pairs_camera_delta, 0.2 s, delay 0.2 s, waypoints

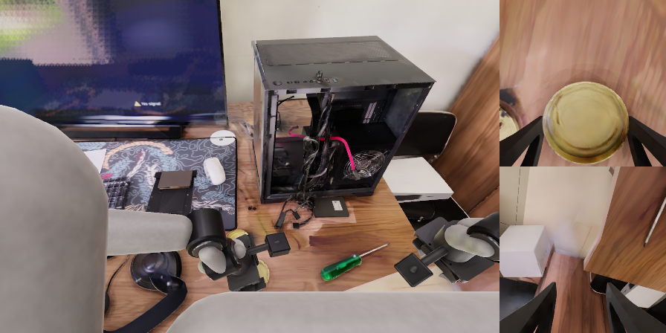R 379 199 508, 20 63 75, -41 -64 65, 42. L 7 250 577, 33 60 73, 26 68 -68, 70. Base. Camera 616, 0 -70 -71

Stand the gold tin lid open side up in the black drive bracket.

R: position x=+0 y=+0 z=+0 rotation rx=-0.3 ry=+0.3 rz=-0.3 grip=+1 | L: position x=-40 y=-49 z=-7 rotation rx=+0.2 ry=-4.8 rz=-3.8 grip=-11
